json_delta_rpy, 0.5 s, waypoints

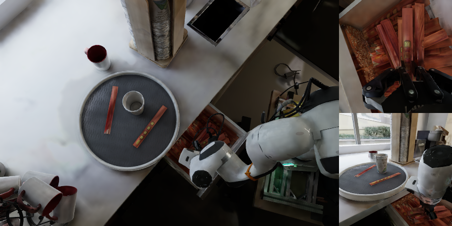R 412 107 -72, 1 -41 -91, -61 72 -33, 17. Camera 524 262 1131, 6 -23 -97, -97 -26 0

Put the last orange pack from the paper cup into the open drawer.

{"arm": {"position": {"x": -0.6, "y": 0.1, "z": 0.7}, "rotation": {"roll": 0.0, "pitch": -0.1, "yaw": 0.1}, "grip": 0.48}}
